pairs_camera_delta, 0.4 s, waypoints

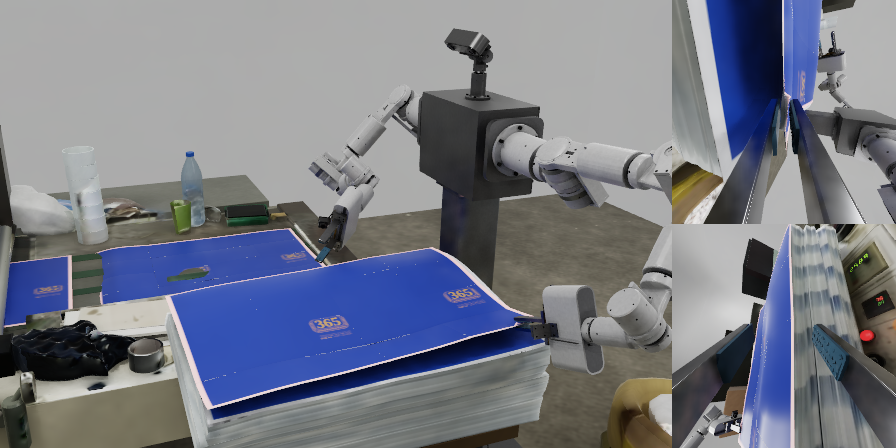R -36 63 1788, -43 56 -70, -14 73 67, 60. L 385 206 1443, -46 6 88, -15 -99 -1, 9. Camera 924, 0 -94 -34

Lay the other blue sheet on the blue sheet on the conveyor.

R: position x=+0 y=+0 z=+0 rotation rx=+0.4 ry=+0.2 rz=+0.2 grip=-1 | L: position x=-4 y=-3 z=+9 rotation rx=+0.1 ry=-0.1 rz=+0.0 grip=-9
